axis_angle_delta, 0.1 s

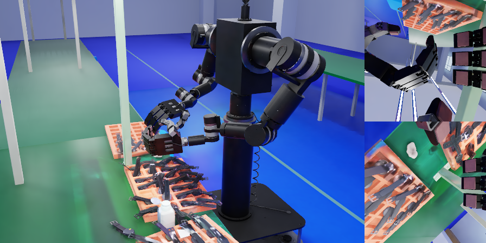R 373 -206 175, 22 74 -64, 98 -17 13, 74, tips -29 90 162, -11 166 190, -16 191 167, -13 210 139. L 448 -78 253, 51 -38 77, -49 61 63, 55, tips -23 -98 159, -25 -153 167, -30 -177 144, -30 -194 115. Camera 940 1680 945, -32 -88 -34, -94 34 0

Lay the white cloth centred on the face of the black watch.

right position: 0.1 -0.2 -0.5; rotation: -0.04 -0.03 -1.00 0.9; gripper: 7.4; thumb: 0.1 0.0 0.0; index: 0.0 0.0 0.0; ring: 0.0 0.0 0.0
left position: 0.0 0.0 0.0; gripper: 5.5; thumb: 0.0 0.0 0.0; index: 0.0 0.0 0.0; middle: 0.0 0.0 0.0; ring: 0.0 0.0 0.0
